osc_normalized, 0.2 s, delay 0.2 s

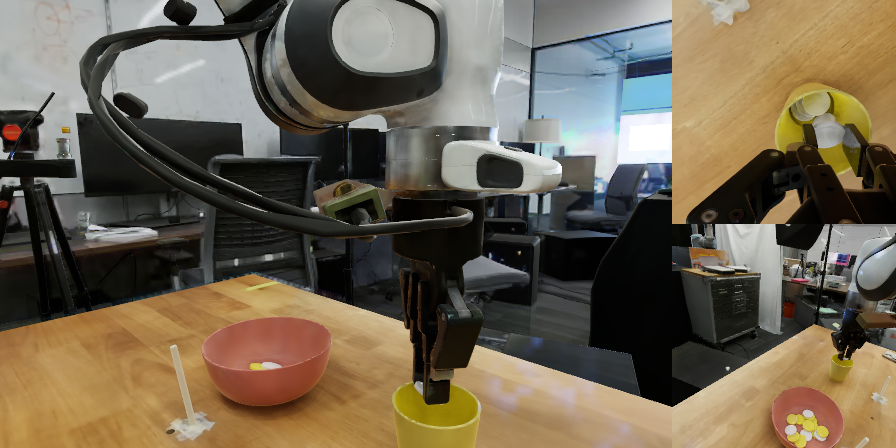R 557 -135 104, -2 1 -100, 56 83 0, 28. Camera 270 -352 296, 63 76 -14, 77 -64 -2

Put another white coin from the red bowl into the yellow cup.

[-0.001, -0.003, -0.040, 0.001, -0.004, -0.002, 1.00]
